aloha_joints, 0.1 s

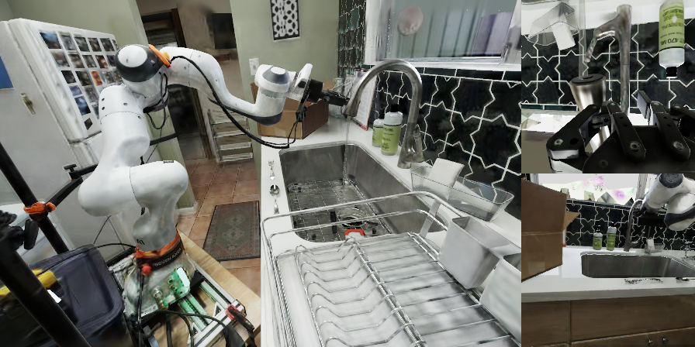R joints 66 40 -94 -118 -34 168 81, 676 -252 508, 50 -78 -37, 85 53 0, 33. Camera -122 -626 682, 60 67 -44, 70 -70 -13
[1.154, 0.694, -1.636, -2.063, -0.601, 2.937, 1.421, 0.38]

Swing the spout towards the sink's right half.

[1.177, 0.689, -1.718, -2.153, -0.642, 3.037, 1.412, 0.38]
